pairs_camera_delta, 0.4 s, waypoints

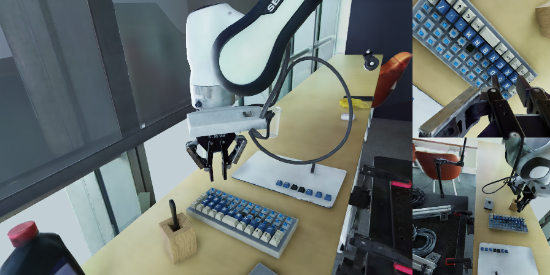R 28 85 580, 7 90 42, -99 12 -10, 28. Camera 450, -9 -91 -41

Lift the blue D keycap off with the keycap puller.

position x=-83 y=+9 z=-78 rotation rx=-2.3 ry=-20.6 rz=-10.5 grip=-1
